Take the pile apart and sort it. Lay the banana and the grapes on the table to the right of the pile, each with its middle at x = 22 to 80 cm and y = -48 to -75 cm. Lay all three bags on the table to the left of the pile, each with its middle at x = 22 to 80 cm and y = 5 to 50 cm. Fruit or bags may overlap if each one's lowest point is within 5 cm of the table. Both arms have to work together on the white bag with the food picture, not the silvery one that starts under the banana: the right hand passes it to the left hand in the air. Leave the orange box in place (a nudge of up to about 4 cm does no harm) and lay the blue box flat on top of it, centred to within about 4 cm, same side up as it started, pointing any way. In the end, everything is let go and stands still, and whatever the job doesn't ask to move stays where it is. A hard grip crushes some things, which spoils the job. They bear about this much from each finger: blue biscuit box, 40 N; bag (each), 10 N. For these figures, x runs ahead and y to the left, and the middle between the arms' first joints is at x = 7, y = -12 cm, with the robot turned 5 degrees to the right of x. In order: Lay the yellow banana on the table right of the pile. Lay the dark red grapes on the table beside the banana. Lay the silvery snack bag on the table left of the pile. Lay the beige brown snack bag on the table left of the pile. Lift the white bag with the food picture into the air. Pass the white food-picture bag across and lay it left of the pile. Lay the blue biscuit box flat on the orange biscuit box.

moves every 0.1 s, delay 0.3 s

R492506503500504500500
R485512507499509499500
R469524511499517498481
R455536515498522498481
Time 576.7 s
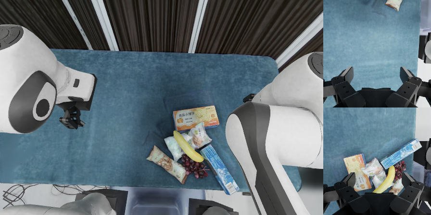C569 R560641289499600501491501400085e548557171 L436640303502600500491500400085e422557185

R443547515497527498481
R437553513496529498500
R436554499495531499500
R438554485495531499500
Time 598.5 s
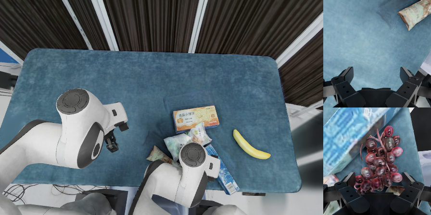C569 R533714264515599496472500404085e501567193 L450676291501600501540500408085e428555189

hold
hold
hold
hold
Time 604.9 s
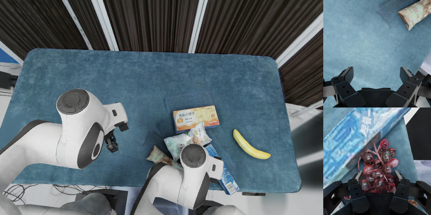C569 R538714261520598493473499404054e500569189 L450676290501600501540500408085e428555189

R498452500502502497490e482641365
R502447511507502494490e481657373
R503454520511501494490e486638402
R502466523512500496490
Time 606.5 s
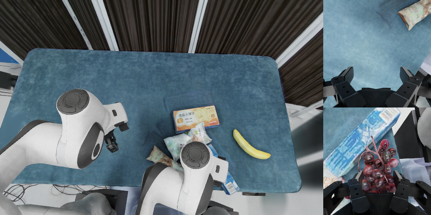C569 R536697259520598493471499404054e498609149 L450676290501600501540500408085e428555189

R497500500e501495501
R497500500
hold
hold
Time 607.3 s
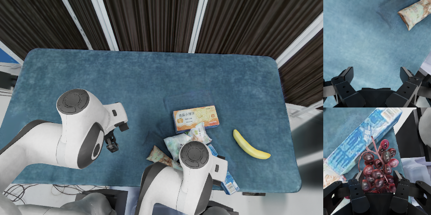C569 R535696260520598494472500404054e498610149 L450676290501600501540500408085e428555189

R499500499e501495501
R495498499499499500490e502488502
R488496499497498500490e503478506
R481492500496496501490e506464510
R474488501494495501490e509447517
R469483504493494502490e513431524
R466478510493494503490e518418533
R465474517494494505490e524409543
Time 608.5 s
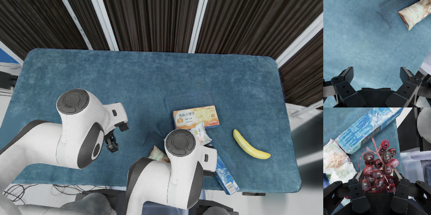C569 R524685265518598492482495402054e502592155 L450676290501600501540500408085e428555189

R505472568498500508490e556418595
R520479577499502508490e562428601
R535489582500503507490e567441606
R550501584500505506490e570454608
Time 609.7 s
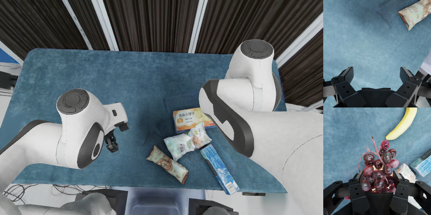C569 R566671321510599498477501403053e547550218 L450676290501600501540500408085e428555189

R550549515498501495490e532522547
R537541511498500495490e524520537
R521531509499499496490e516515527
R505521509e509510518
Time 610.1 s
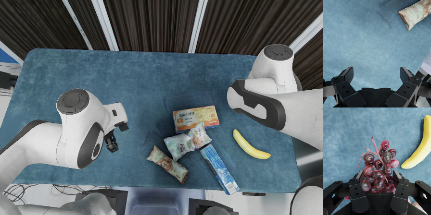C569 R592685326516599495472499404053e561554235 L450676291501600501540500408085e428555189

R495514509
R491510508
R490509507
R490510507
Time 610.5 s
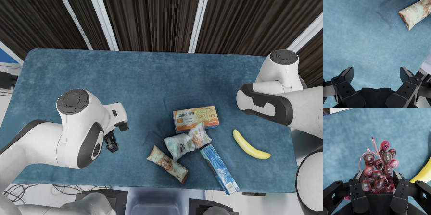C569 R602692326519598493470498404053e566558242 L450676291501600501540500408085e428555189

R490510506
R492509504
R496506502
R500503501
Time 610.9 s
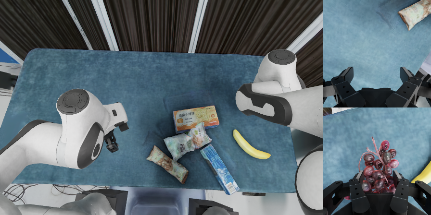C569 R601692327520598493471499404053e567558242 L450676291501600501540500408085e428555189

R502499501
R502498501
R502497500
R502498499
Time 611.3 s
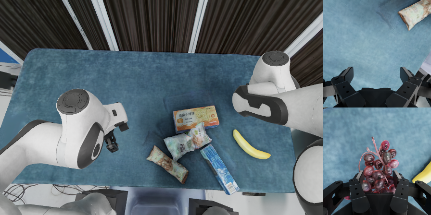C569 R599695328520598493472499404052e567559244 L450676291501600501540500408085e428555189

R501499498
R501499497
R501499497
R501499498
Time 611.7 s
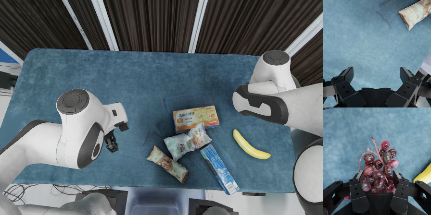C569 R599695329520598494472500404052e567559244 L450676290501600501540500408085e428555189

R500499498
R500499498
R500499498
R500511497 L510501501
R500524497 L521502501
R499538497 L543504500
R497550498 L563506499
R496548499 L582508499
R495540501 L592511499497501497500
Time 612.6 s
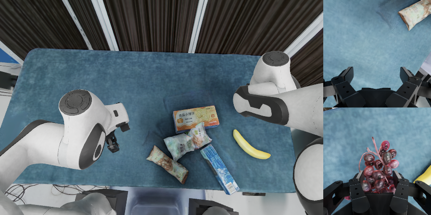C569 R600696328521598493472499404052e568560245 L451676290499600501540502408085e429555189

R497529503 L598514500496501497500
R498520506 L599516500494501496500
R499511508 L600517500494501496500
R500507509 L600518500493501496500
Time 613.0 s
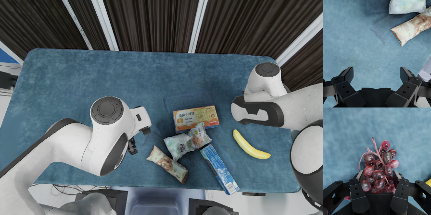C569 R600709326520598492472498404052e571564251 L469676289497600506540506408085e430554193

R499504508 L594517501494501497500
R500504508 L587516502494501497500
R499504507 L570515505495500498500
R499504507 L554513507495500498500
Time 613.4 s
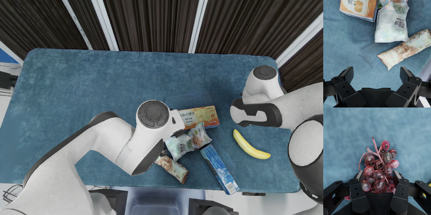C569 R600712326520598492472498404052e572566253 L495678287498600505539505408085e436550207

R499504506501501500487 L535511508495500498500
R499504504501501500492 L521509508496500498500
R500503502500500500492 L512507507497500499500
R501501501500500500492 L508506507
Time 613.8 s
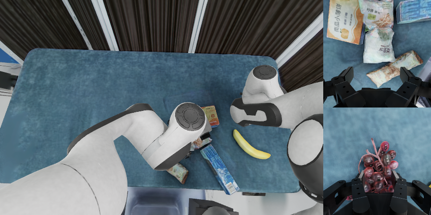C569 R599712327520598493472499404046e572566254 L513681286499600503538503408085e441550221

R501500500 L508505506
L508505505
L508505504
L507505503
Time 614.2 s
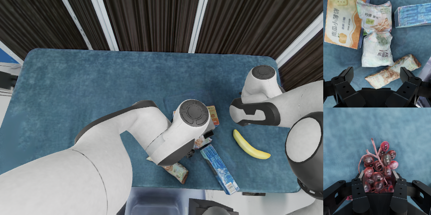C569 R599713328520598493472499404046e572567255 L515681286499600502538502408085e442550226

L504504502
L502502501
hold
L499498499
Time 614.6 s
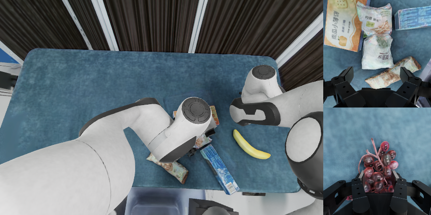C569 R599713328520598493472499404046e572567255 L517682287500600500538501408085e443550229

L498497499
L498497499
L498497500
L498497500
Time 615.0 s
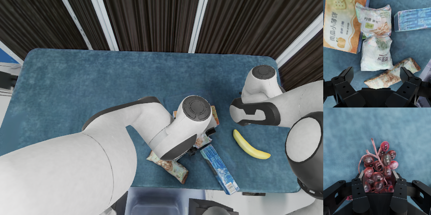C569 R599713328520598493472499404046e572567255 L518683288500600499538499408085e443551231

L498497500
L498497500
L497498499
L497499499
L497500498
L497501497
L497502497
L498501497
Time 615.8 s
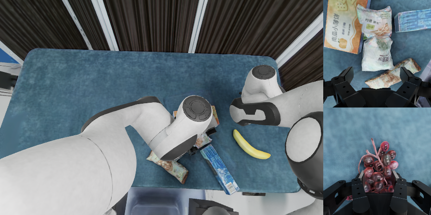C569 R599713328520598493472499404046e572567255 L518682288501600500538500408085e443551230

L499501498
hold
hold
hold
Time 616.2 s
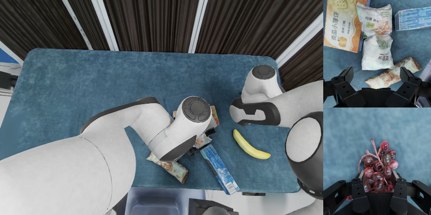C569 R599713328520598493472499404046e572567255 L517683288500600500538500408085e443550230

R500499499500500501540 L502512499
R500499499500500501540 L502524499
R500499499500500501540 L502540499
R499499499500500501529 L505554499
R498499500500499501516 L507556498497500497500
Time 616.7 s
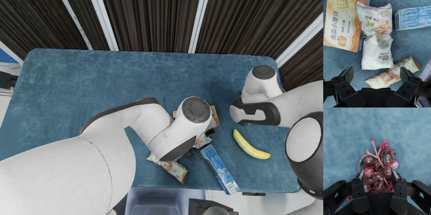C569 R600713328520598493471499404051e572567255 L517683288499600501538501408085e443551231

R497499500 L508554499495500497500
R495489500 L507547501495500497500
R493478501 L507541503496500498500
R491462501 L508534504497500498500
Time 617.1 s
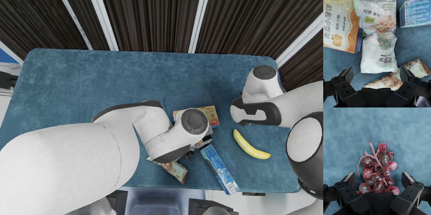C569 R600713328520598493471499404085e572567255 L516694287498600504538505408085e445553239

R490448499 L509530505
R491438497 L510527506
R493434494 L509525506
R495443492 L508520506
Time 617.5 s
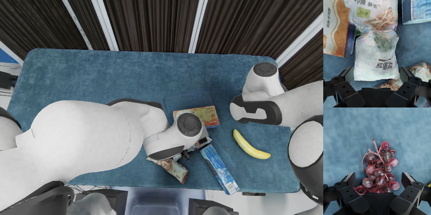C569 R599708329520598494473500404085e571565252 L515704286499600502538502407085e447556250

R497453491 L507516506
R497473491 L507512507
R496489492 L507510507
R495499493 L506509507
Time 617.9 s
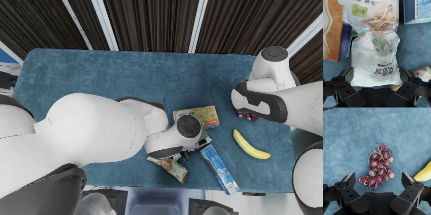C569 R598690331521598494473500404085e566558243 L516708286500600501538501407085e449559254

R495503494 L506510506
R495502496 L505510505
R495501497 L504508503
R496500498 L503505501
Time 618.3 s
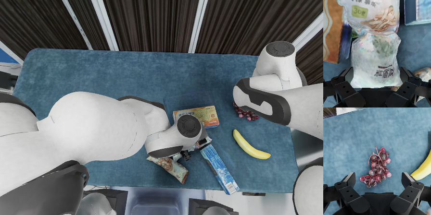C569 R598685329521598494473500404085e564556239 L516709286500600501538501407085e450559255

R498500499 L502501501
hold
L499497500
L499497500
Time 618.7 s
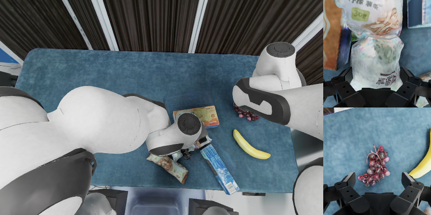C569 R597686329519598494472499404085e564556239 L518712287501600499538499408085e451561259

L498497500
L498497500
L498497500
L498497500
L498497500
L498497500
L497498499
L497499498
L497500498
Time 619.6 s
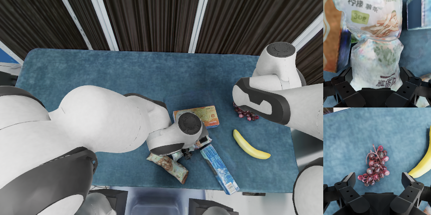C569 R597686329519598493472499404085e564556239 L518712288501600500538499407085e451562259

L497500498
L498500498
hold
hold
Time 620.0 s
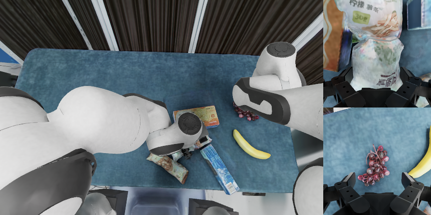C569 R597685329519598494472499404085e564556239 L518711288501600500538500407085e451561258

hold
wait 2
L501500500500500500484
L501500500500500500484
L500500500500500500485
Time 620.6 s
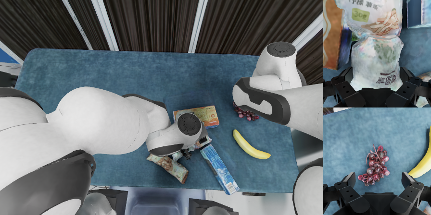C569 R597685329519598494472499404085e563556239 L518711287501600500538500407085e451561258

hold
hold
hold
hold
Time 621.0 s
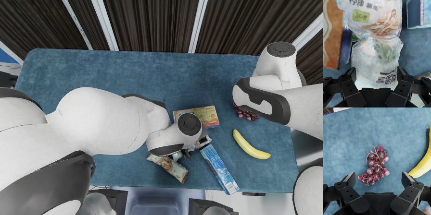C569 R597685329519598494472499404085e563556239 L518711287501600501538500407069e451561258

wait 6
L500490500
L500480500
L500464500
L499451501
L497449502
L493453502
L492469500
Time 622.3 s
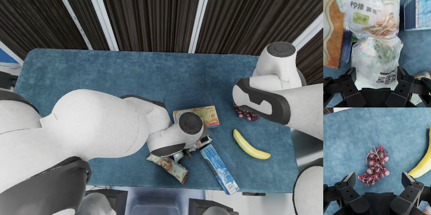C569 R597685329519598494472499404085e563556239 L519707287501600499539499408069e449559255

L492483498
L493493497
L495498497
L497499498
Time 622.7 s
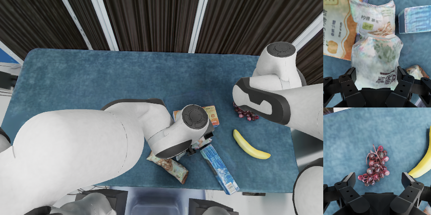C569 R597685329519598494472499404085e563556239 L519695288501600501539501408069e446554244

L498498498
L499498499
L499498499
L499498500
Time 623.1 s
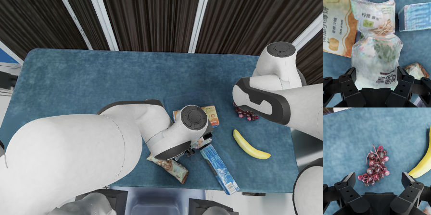C569 R597685329519598494472499404085e563556239 L518694287500600501539501408069e445553242

hold
hold
hold
hold
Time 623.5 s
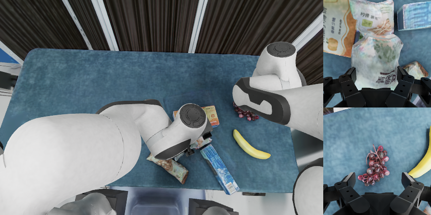C569 R597685329519598494472499404085e563556239 L518694287501600500538500407069e445553242

hold
hold
hold
hold
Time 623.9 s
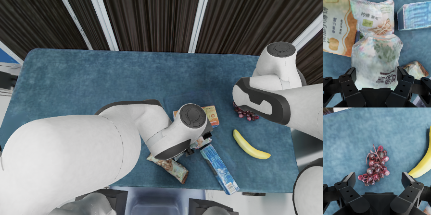C569 R597685329519598494472499404085e563556239 L518693287501600500538500407069e445553241

L492493506
L483486512
L464486526
L447489538
L433494546
L427498549
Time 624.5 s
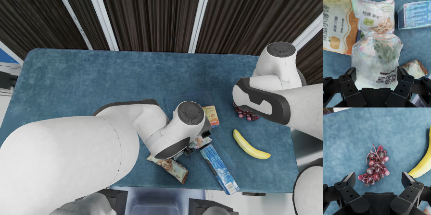C569 R597685329519598494472499404085e563556239 L516692289501600499538498407069e444552240

L426501549
L429501548
L432501547
L434501547
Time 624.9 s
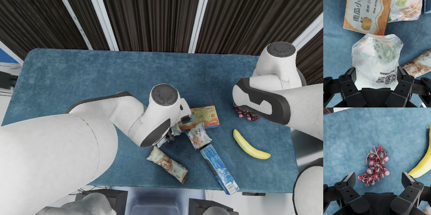C569 R597685329519598494472499404085e563556239 L497690302500600500538500407069e440551236

L434502548
L435502551
L435503554
L435505555
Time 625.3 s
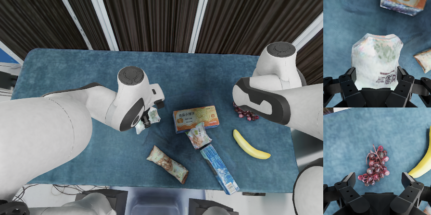C569 R597685329519598494472499404085e563556239 L475689316501600500538500408069e436551238

L434510556
L433513557
L442528551498502501500
L451542544498502502500
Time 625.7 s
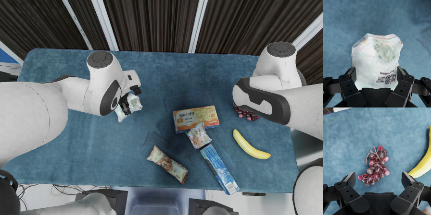C569 R597685329519598494472499404085e563556239 L455687330502600502539501408069e432551241

L467556533497502502500
L480565526
L490559520
L494550516
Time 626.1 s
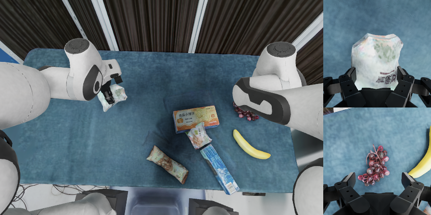C569 R597685329519598494472499404085e563556239 L438690342502600501539500408069e427554251

L495538514
L496529513
L496521512502500503500
L496516510502500503500
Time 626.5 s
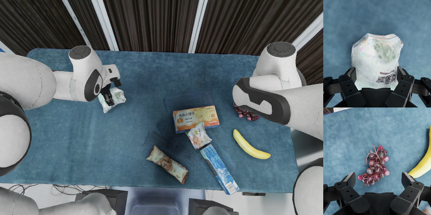C569 R597685329519598494472499404085e563556239 L435704345503600499538498408069e423560264

L497513509501500503500
L497512508501500503500
L497512508501500503500
L497512508501500503500
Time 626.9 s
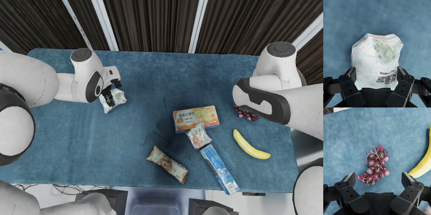C569 R597685329519598494472499404085e563556239 L435707346503600499538498407069e422562267

L498512508
L499510506
L499507504
L499502502
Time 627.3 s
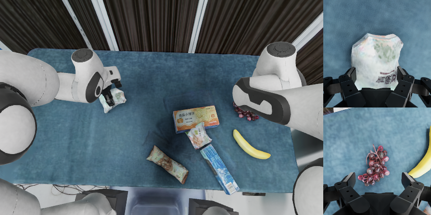C569 R597685329519598494472499404085e563556239 L434708346502600500538499408069e423563268

hold
L499498499
L499498498
L500498498
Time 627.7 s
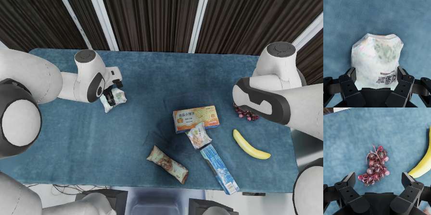C569 R597685329519598494472499404085e563556239 L434711348501600500538500407069e423565270

L500498498
L500498498
L500498498
L500498498
L500498498
L500498498500500500516
L500498498500500500516
L500498498500500500515
L500498498
L500498498
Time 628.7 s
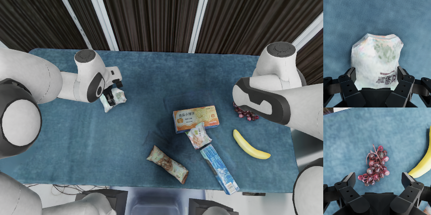C569 R597685329519598494472499404085e563556239 L434711348501600500538500407075e423565270

L500499498
L500499498
L500500498
hold
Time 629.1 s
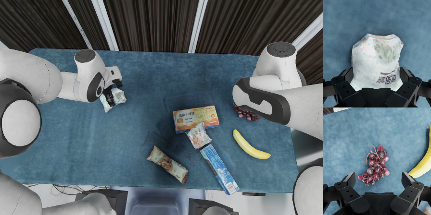C569 R597685329519598494472499404085e563556239 L434711348501600500538500407085e423565270

hold
hold
hold
hold
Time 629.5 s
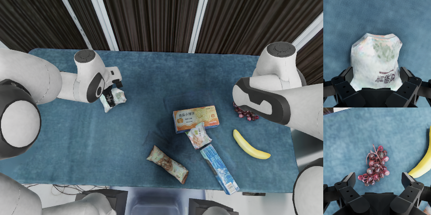C569 R597685329519598494472499404085e563556239 L434711348501600500538500407085e423564269

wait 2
L500486500
L500473500
L503456497
L506443492
L522448473499507499500
L538459455499515498500
L552475438499522498485
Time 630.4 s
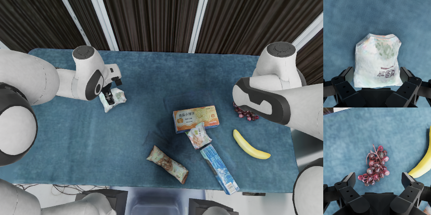C569 R597685329519598494472499404085e563556239 L434704349500600501538501407085e424562265

L559486428498524498485
L561490426498525498486
L561490429500525498500
L561488432501525498500
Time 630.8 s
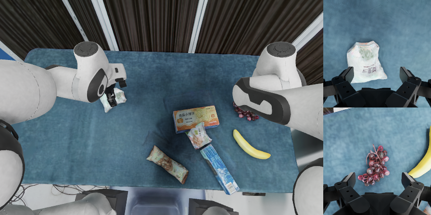C569 R597685329519598494472499404085e563556239 L444692338499600501525501403077e428554251

L560487434502526498500
L560487434502526498500
L560487435502526498500
L561487435501526498500
